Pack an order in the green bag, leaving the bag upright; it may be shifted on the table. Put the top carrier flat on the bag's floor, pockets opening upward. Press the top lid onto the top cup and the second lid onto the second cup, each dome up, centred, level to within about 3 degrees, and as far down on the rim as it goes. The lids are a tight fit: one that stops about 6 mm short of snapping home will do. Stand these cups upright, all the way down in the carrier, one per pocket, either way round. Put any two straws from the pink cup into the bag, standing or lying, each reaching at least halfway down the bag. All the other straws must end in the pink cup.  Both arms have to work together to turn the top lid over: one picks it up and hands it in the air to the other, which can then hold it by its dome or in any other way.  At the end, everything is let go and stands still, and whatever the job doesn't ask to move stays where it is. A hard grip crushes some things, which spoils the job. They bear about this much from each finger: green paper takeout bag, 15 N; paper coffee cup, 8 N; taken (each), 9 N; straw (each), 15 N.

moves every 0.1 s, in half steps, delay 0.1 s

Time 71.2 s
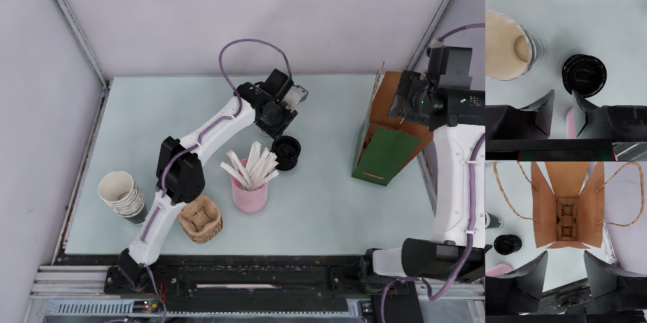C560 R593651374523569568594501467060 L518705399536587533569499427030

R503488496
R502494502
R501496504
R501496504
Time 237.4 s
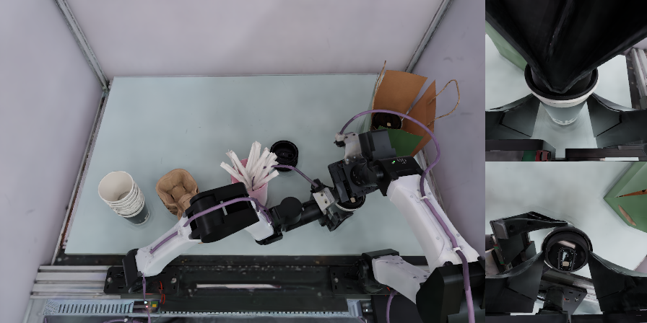C560 R568705351484590541594500535071 L568720350594496535535500406076

R500514471486476497500
R500514471486474497500
R499514473486472497500
R499512473488476498500
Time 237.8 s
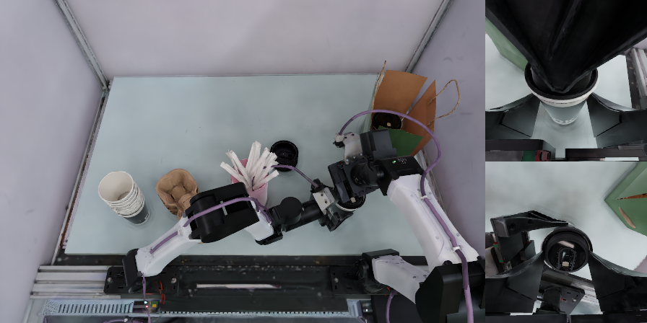C560 R568705351482590541592501538071 L568720350594496535535500406076

R499512473486478497500
R499512473486482497500
R499512473486484497500
R499512473486484497500
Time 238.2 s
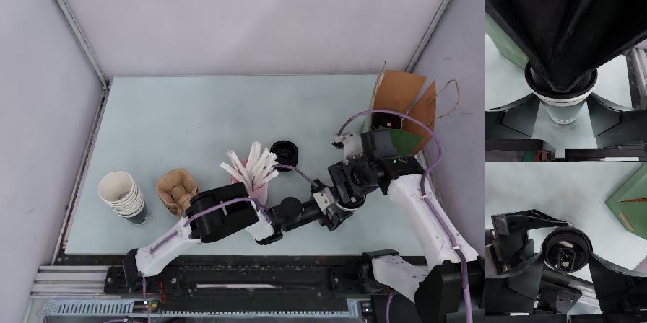C560 R568705351481589540591500542071 L568720350594496535535500406076

R499512473486486497500
R499512473486486497500
R499512473486488497500
R499512473486488499500
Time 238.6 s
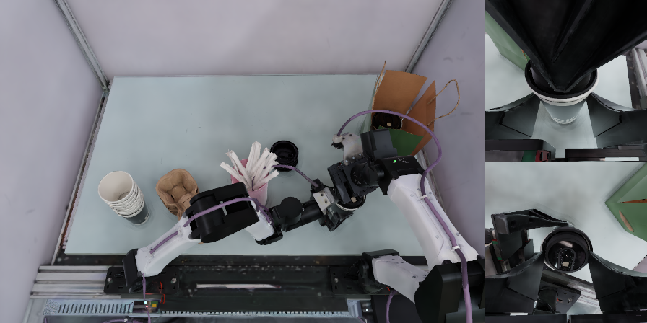C560 R568705351481590540590500543071 L568720350594496535535500406076

R501512474486490499500
R501512474486490499500
R499512473486490499500
R499512473486490499500
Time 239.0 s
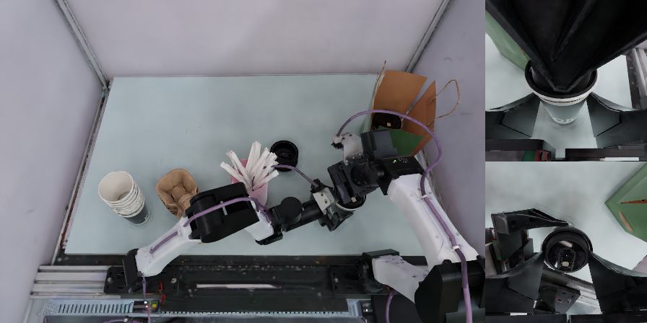C560 R568705351481590540590500544071 L568720350594496535535500406076

R499512473486490499500 L500500498500500500514
R499512473486490499500 L500500498500500500509
R499512473486490499500 L500500498500500500507
R500512471486492499500 L497494505
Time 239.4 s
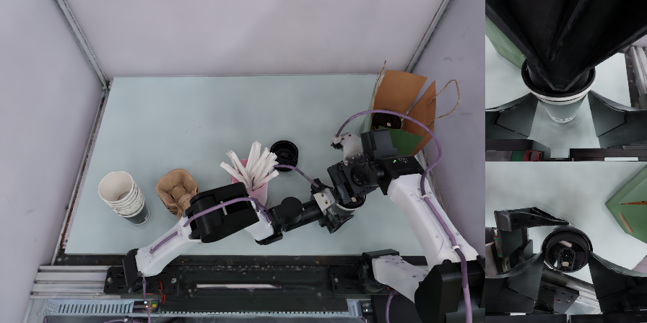C560 R568706351480590540589499545071 L568721349594498534534500406083

R500512471486494499500 L496492507501496496500
R500512471486494499500 L497492505
R500510471486496499500 L497492505
R500512471486496499500 L499492504
R500510471486496499500 L480490498
R502510472486496499500 L465486491
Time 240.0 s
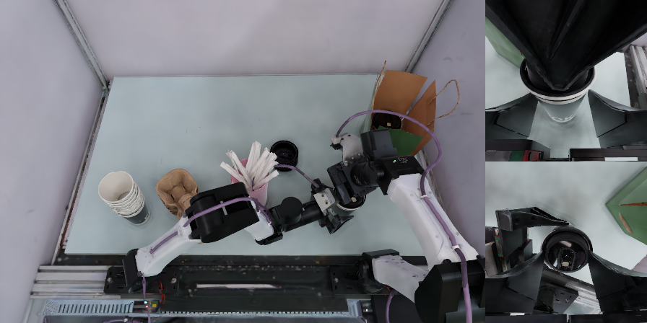C560 R568706351480590540589499546071 L568721349594498533533500406083

R502510472486496499500 L456484487
R502510472486496499500 L461472490503498495500
R500510471486496499500 L471464492504498491500
R500510471486496499500 L476468495504498493500
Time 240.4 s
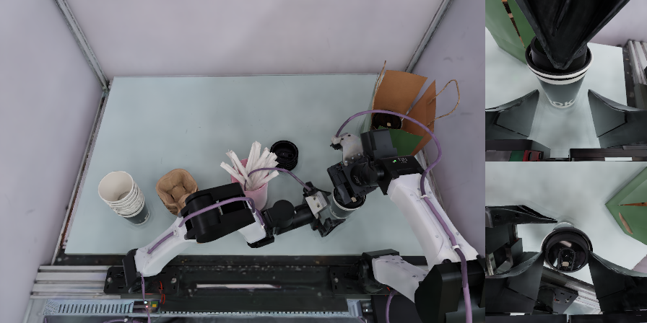C560 R568706351480590540589499546071 L562721346594499533533499406083

R500510471486496499500 L478478496503498495500
R502510472486496499500 L482482498
R502510478480500496500 L488486500
R503510484477504493500 L494486501
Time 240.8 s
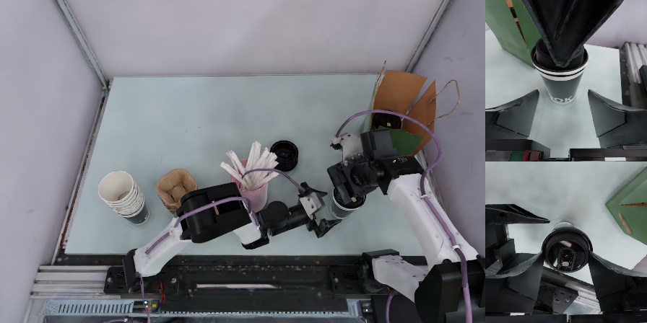C560 R568706351480590540589499546071 L559719345594498533533499406083

R503508486473506491500 L497488504
R505508485477506491500 L497490504
R504510480481506492500 L497490504
R504508478487506495500 L500490502
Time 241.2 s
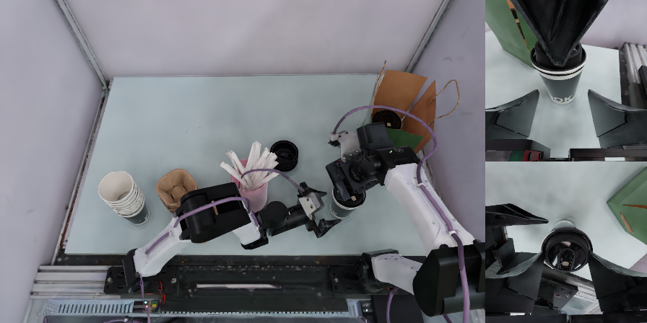C560 R568706352482592534589500546071 L558719345594497534534499406083

R504508480489504496500 L500492502
R503508482489504496500 L499494504
R503508482489504496500 L500496502
R503506482489504496500
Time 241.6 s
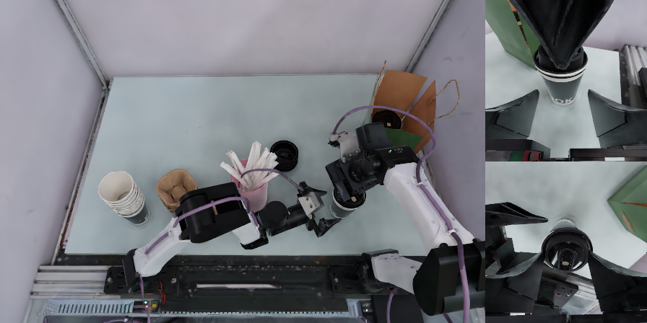C560 R568706351483593533589500545071 L558718346594496534534499406083

R503506482489504496500
R503506482491504496500
R503506482491504496500
R503506482491504496500
R503506482491504496500
R503506482491504496500
R503508482489504496500
R502478490493504496500
R500450498498504498500
R500418498
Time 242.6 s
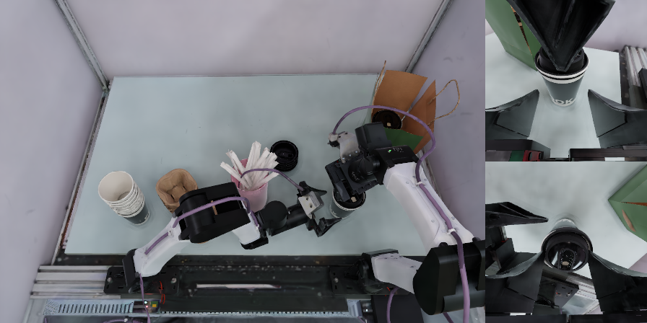C560 R568706351483593532589501545071 L558717346594496534534499406083

R500394498
R500376502
R500376498
R509380487507512497500
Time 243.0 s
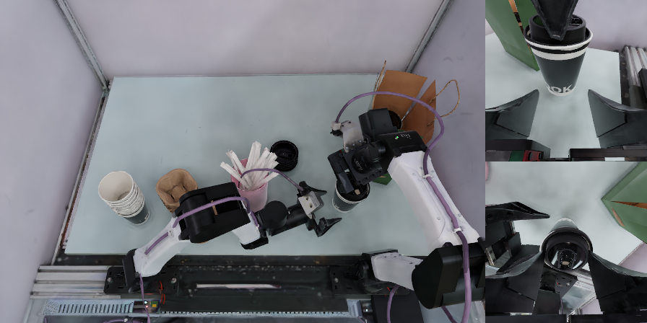C560 R567694353484593532590500544071 L558717346594496534534499406083

R518378481511524496500
R527376475517536495500
R534376470524544494500
R539374467529548496500
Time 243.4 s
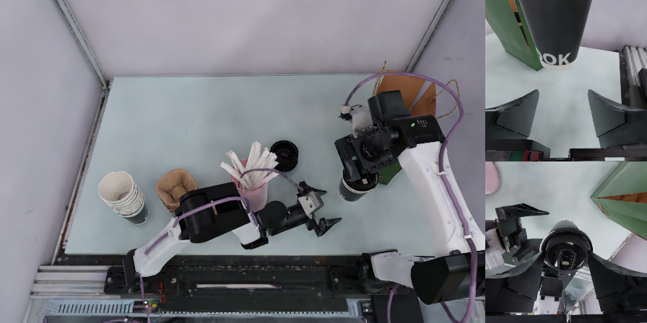C560 R569679352488592537593498537071 L558717346594496534534499406083

R541374465533550496500
R542370474537552499500
R542370482536554501500
R542370494536554501500
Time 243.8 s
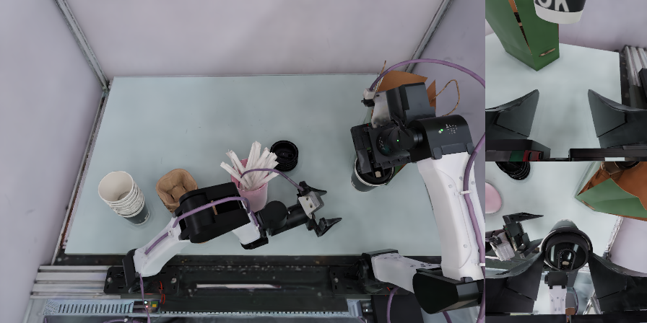C560 R573663350498586550598493517071 L558717346594496534534500406083

R542370502536554503500
R544378515536554503500
R547386521536554505500
R550400524538554505500
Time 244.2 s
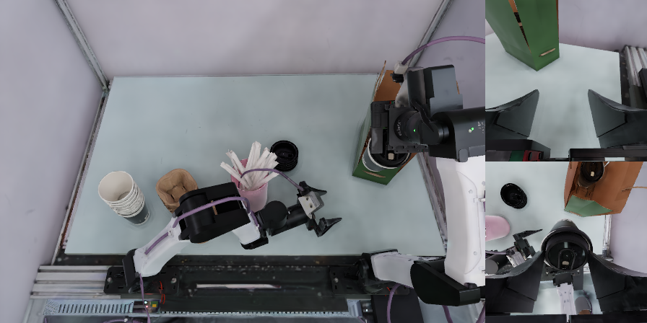C560 R577646353508578562600494494071 L558717346594496534534500406083

R554410527540554506500
R542436514532540504500
R529450506526528503500
R518456502522518502500
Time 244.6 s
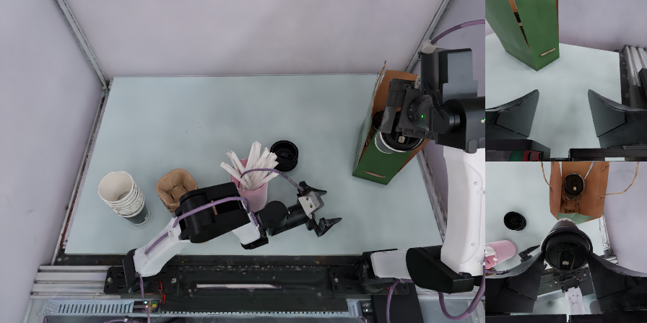C560 R582639356520572567597497475071 L558717346594496534534500406083

R514458501522512500500
R514458501522510500500
R512458500520510500500
R512460500520508500500
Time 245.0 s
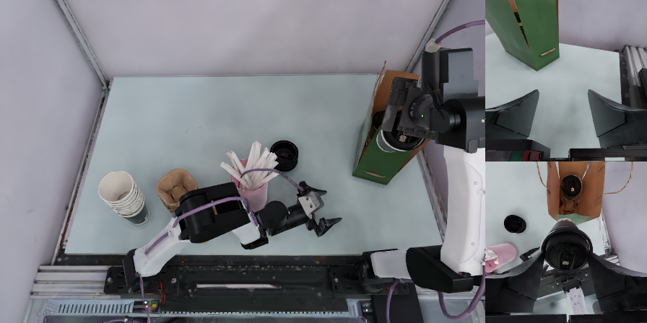C560 R583638357522571567596498471071 L558717346594496534534500406083

R509466498516506499500
R505482497510504500500
R502494498
hold
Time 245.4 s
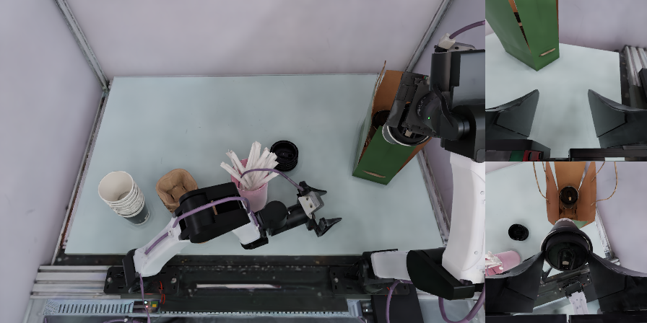C560 R584633356524565572595500468071 L558717346594496534534500406083

R497504504
R498506502
R498506502
R498506502
R498506502
R498506502
R498504502
R498506502
R511502527 L513474498497500505500
R527500550 L525448497496502509500
